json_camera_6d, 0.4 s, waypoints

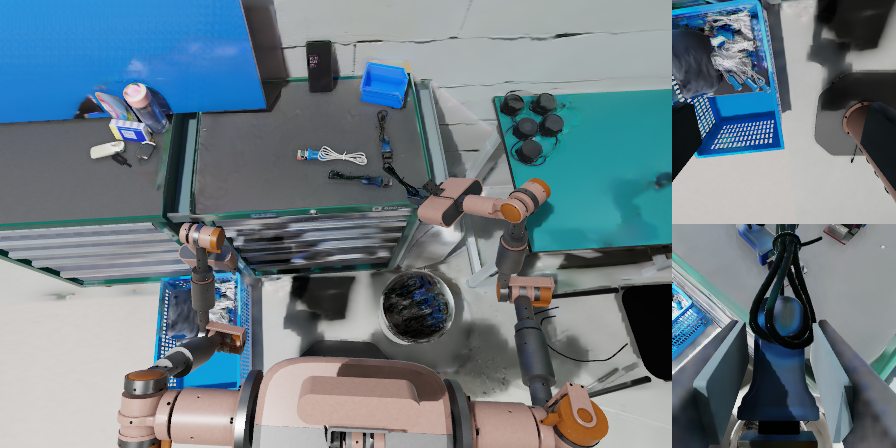R 217 -74 1013, -48 -16 86, 71 -65 27, 30. L -365 147 1198, 1 43 90, 100 4 -2, 78. Camera 1863, 0 -38 -93
{"right": {"position": [0.217, -0.074, 1.013], "rotation": [-0.518, -0.738, -0.432, 0.707, -0.654, 0.270], "gripper": 0.030}, "left": {"position": [-0.365, 0.147, 1.198], "rotation": [0.044, -0.902, 0.428, 0.999, 0.037, -0.025], "gripper": 0.078}}

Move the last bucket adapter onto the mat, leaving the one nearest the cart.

{"right": {"position": [0.210, -0.140, 1.038], "rotation": [-0.257, -0.892, -0.371, 0.938, -0.322, 0.127], "gripper": 0.000}, "left": {"position": [-0.365, 0.147, 1.198], "rotation": [0.044, -0.903, 0.428, 0.999, 0.037, -0.025], "gripper": 0.078}}
